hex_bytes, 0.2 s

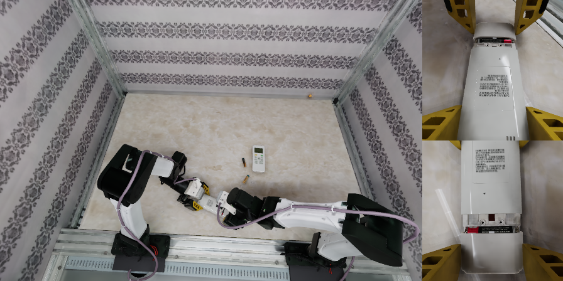R 66 849 213, -43 88 21, 44 0 90, 52. L -36 860 262, 76 53 -37, -43 0 -90, 53. Camera 872, -1 85 53, 100 1 0

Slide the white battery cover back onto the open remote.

86980383980080080098580C7FB810800800800972
